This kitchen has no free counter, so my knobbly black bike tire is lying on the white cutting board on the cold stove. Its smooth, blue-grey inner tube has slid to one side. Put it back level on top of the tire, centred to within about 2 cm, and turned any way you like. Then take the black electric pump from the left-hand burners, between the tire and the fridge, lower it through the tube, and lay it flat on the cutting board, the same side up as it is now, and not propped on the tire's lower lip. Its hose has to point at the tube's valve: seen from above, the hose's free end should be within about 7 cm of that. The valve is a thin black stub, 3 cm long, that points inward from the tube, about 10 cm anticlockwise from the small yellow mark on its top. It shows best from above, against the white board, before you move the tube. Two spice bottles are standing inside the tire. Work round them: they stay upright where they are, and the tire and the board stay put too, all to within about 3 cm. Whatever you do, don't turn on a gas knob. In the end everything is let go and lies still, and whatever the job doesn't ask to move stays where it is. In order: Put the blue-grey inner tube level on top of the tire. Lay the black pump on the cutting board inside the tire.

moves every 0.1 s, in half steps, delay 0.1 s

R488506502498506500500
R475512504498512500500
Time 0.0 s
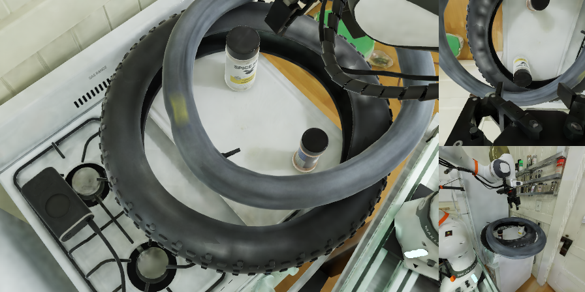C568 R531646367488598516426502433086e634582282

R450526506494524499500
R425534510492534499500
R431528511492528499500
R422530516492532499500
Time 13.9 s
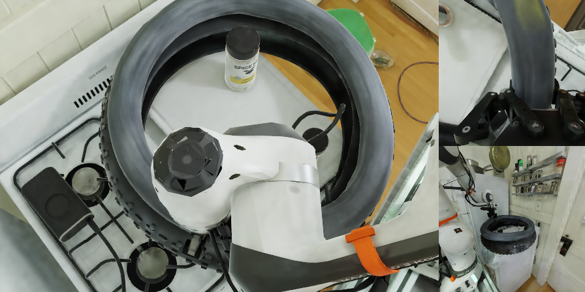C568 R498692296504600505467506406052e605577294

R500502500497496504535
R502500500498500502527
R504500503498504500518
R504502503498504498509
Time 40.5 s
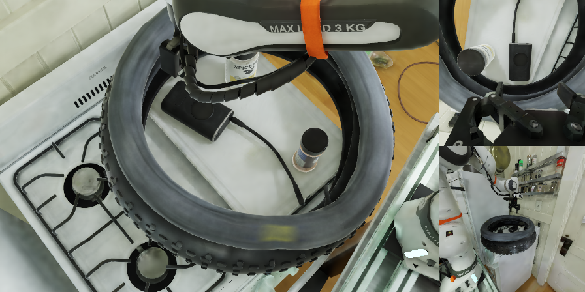C568 R492666360500600500446500416086e598578307

R504498501
R504498501
R504498501
R504498499
R504498499
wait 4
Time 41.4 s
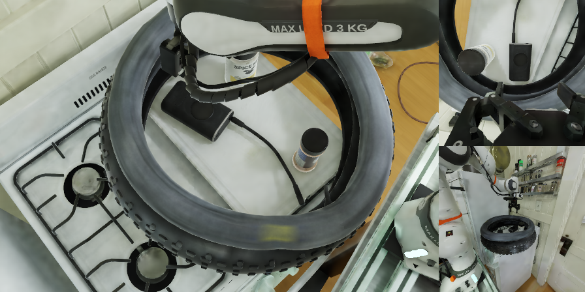C568 R492665360500600500446500416086e599578307

hold
hold
hold
hold
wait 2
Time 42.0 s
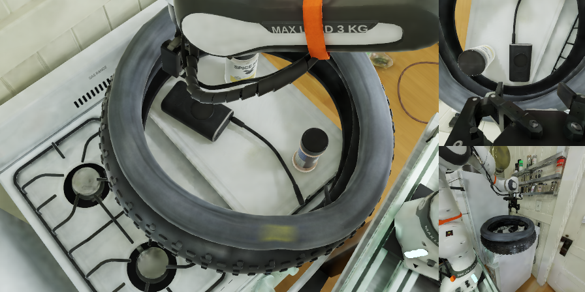C568 R493665360501600500446500416086e599578307

hold
hold
hold
hold
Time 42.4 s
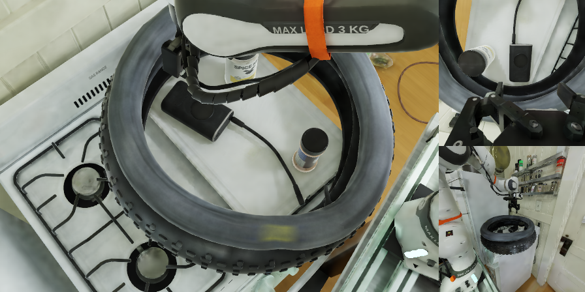C568 R493665360501600500446500416086e599578307

hold
hold
hold
hold
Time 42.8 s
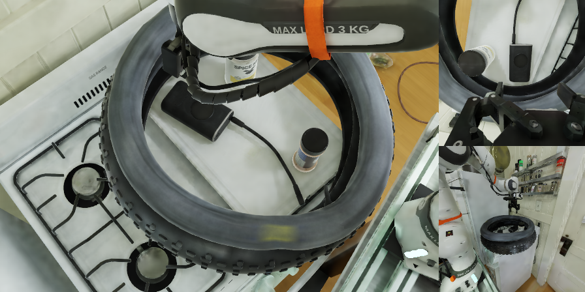C568 R493665360501600500446500416086e599578307

done
